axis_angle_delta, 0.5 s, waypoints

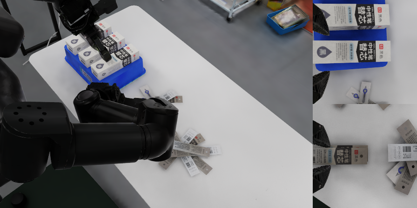R 315 -82 18, 10 -17 -98, -84 -54 1, 36. L 439 170 159, 25 -3 -97, -10 -100 0, 70. Camera -43 -610 1064, 42 43 -80, 72 -69 1

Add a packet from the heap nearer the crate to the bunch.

right position: 0.4 0.1 0.4; rotation: -0.46 -0.60 0.65 0.7; gripper: 4.6
left position: 0.0 0.0 0.0; rotation: 0.74 -0.64 0.22 0.1; gripper: 6.9
